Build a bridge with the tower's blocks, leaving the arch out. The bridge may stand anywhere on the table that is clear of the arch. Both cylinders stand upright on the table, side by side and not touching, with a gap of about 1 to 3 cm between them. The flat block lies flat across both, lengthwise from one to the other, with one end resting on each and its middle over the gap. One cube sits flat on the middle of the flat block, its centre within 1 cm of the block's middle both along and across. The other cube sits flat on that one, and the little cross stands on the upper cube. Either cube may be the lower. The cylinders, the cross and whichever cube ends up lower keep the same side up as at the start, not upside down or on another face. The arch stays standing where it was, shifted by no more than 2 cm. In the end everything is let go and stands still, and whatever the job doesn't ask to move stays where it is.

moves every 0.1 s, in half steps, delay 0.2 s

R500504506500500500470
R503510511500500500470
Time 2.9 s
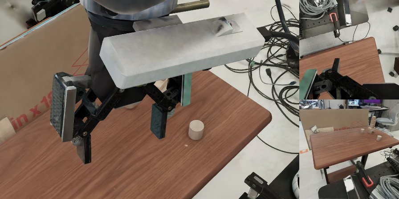C551 R491611321493595470415479452088e586517268

R508522542504498499471
R513534575506494500486
R521548622513490500500
R527558657515488498500
R528566680516486496500
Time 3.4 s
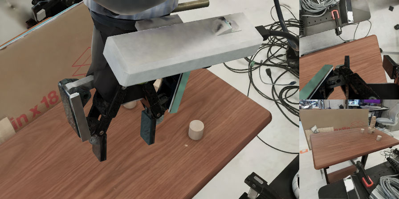C551 R492613326493596472415480452058e584517270

R527570690516486496500
R525574692516486496500
R523578691516484496500
R521578689516484495500
R521576689516484495500
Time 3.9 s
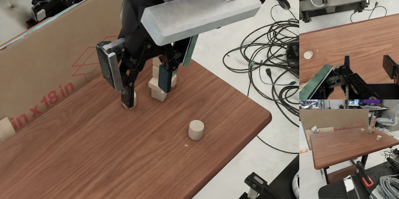C551 R498626356495598481418485444058e575519283

R521574689516484495500
R523572691518484497500
R525568692518484497500
R527564692518484495500
R523556670516486495500
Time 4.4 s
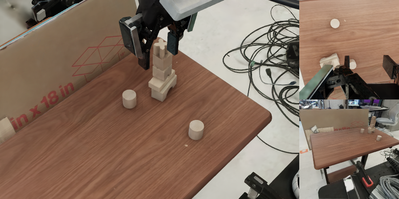C551 R503641389497600490423492437058e564527302

R517548650514488496500
R509534607509490497500
R504522575507492496500
R503508545505494497500
R502496528505494497500
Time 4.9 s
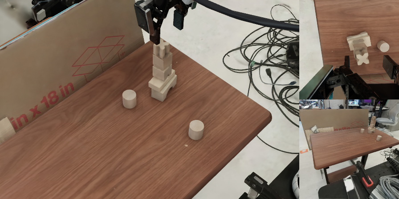C551 R508652414499600498426498432058e558538316

R503492518505496497500
R506490514
R506492514
R505492512
R505494510
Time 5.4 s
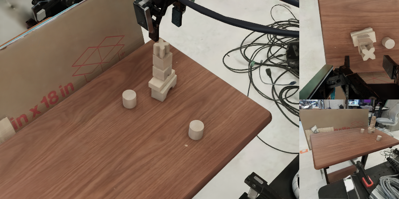C551 R507653417499600499427499431058e557540319

R504496507
R503498505
hold
hold
hold
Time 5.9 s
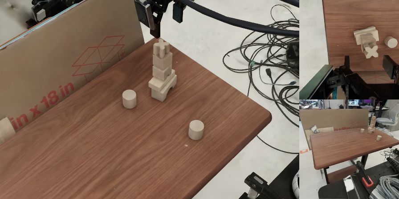C551 R508652419500600500428501431058e557540319

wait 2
R497504491498494501500
R493504483498490501500
R491520476498486501500
R489534469498486501500
R492556470500490500500
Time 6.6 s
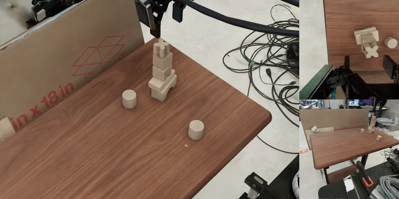C551 R507652418500600500430500429058e557541319

R496572478
R501578484
R502580488
R503564490
R501550490
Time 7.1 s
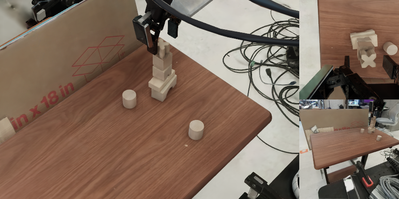C551 R506662416500600500434500425058e555543320

R501528490
R501512490
R499502489
R499498489
R501500490
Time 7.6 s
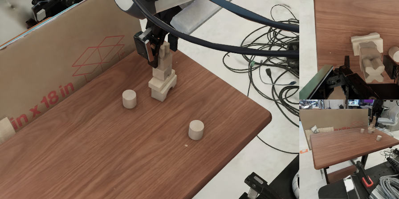C551 R506670416501600500434501425058e553546323

R501500490
R503498490
R502496492
R502494494
R501494496
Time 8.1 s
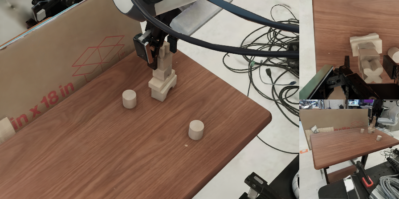C551 R506670415501600500434501425058e553546323

R501494498
hold
hold
hold
hold
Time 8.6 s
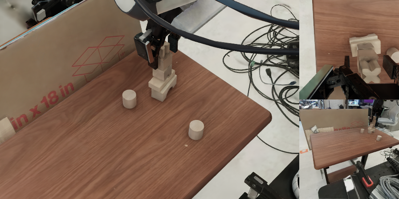C551 R506669415500600500434501425058e554545322

hold
R500502500498500501460
R500502500498500501460
R500502500498500501460
R498502499500500500460
R498502499500500500471
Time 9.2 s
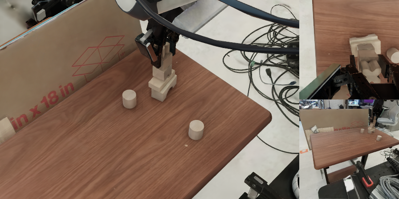C551 R507669415500600500434500425036e554545322

R496502499500500500471
R498502499500500500471
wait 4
R496490499
R496480499
R491466487500492500490
R486452477500484500490
R477456453498466499490
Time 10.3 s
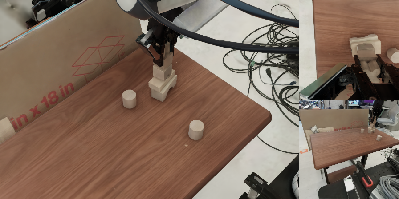C551 R506669415500600500434500425029e554545322

R469466430500452500490
R464490407501438498490
R461508394503428497490
R461528390505422497490
R462542392506420495490
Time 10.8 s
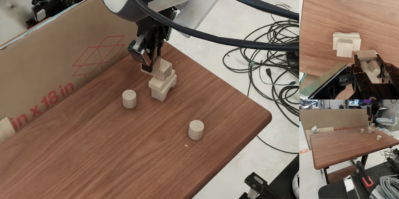C551 R499665405498600498456497410029e555541318

R466552400507424496490
R469556409507426496490
R479556433507440498490
R486554452507454498490
R493552481507470498490
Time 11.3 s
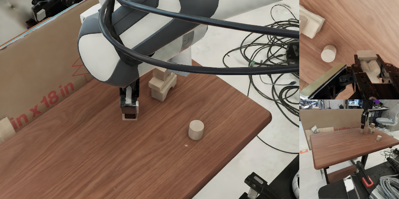C551 R490675384499600497502497400029e553539315

R498552499507482498490
R499544510507490498490
R500538513507494498490
R500528515507496498490
R499518516507496498490
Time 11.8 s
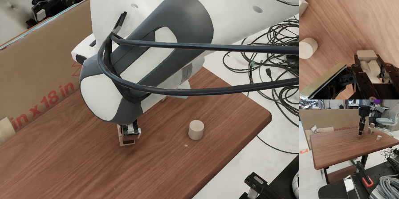C551 R488684377499600497517497402029e551541316

R499510518507496498490
R499504518507496498490
R499502518507496498490
R499502518507496498490
R499502518507496498490
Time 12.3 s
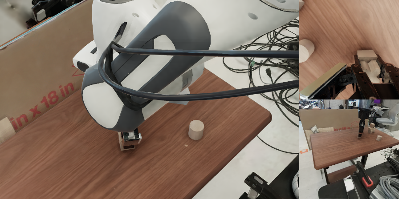C551 R488687377499600497518497402029e550543317

R499502516
R498504512
R498504508
R496502505
R495502503
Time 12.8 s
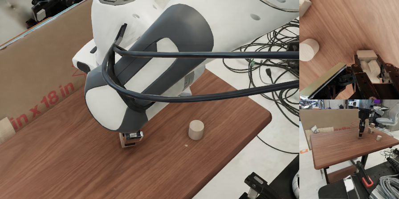C551 R489687379500600500521500402029e550543317

hold
hold
hold
hold
hold
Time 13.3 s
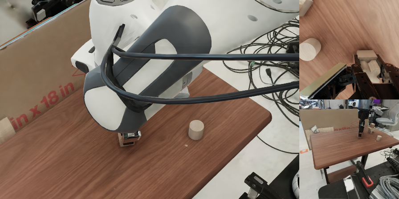C551 R488687380500600500520500402029e549544318

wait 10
R502500499498500499529
R502500499498500499529
R502500499498500499529
R501498498500500500522
R500498500500500500510
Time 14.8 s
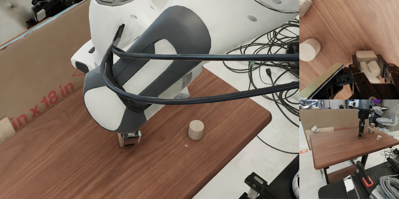C551 R488687379500600500519500402042e549544318

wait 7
R498484499
R498472499
R500434500
R500398500
R502398521500486500500
